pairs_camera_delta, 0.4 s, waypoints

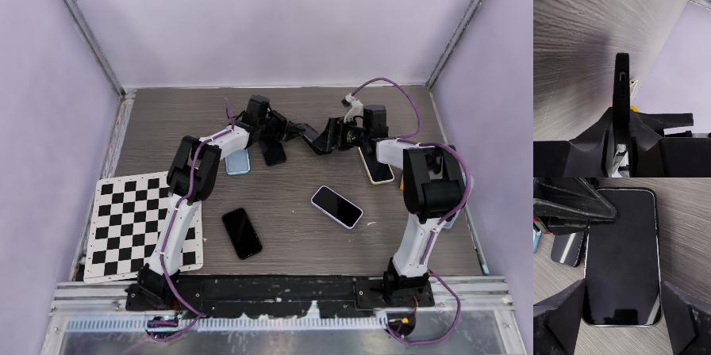R 181 -117 1070, -66 -27 70, 75 -18 64, 72. L 108 -157 1115, 75 -15 65, 30 -80 -52, 11. Camera 953, -2 -48 -87

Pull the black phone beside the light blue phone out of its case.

R: position x=+2 y=+7 z=+8 rotation rx=-2.0 ry=+0.7 rz=+1.3 grip=-13 | L: position x=+2 y=+1 z=+5 rotation rx=+0.0 ry=+0.3 rz=+0.4 grip=-11
